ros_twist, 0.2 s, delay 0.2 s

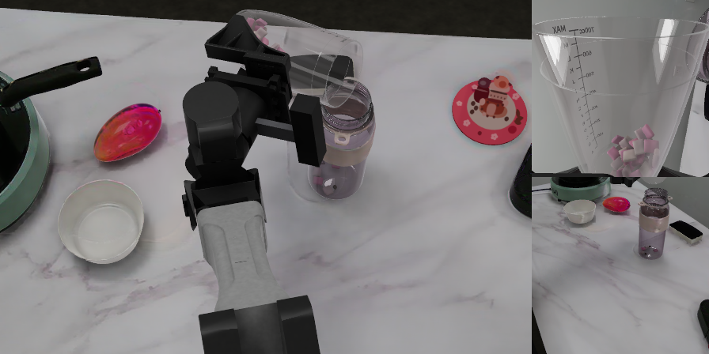R 545 -117 243, 77 -63 -10, -20 -9 -98, 71. Camera -59 40 1066, 45 -14 -88, -30 -95 0

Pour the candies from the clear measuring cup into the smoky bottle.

twist: {linear: {x: 0.017, y: -0.014, z: 0.011}, angular: {x: 0.18, y: -0.22, z: -0.04}}
gripper: {position: 0.067}
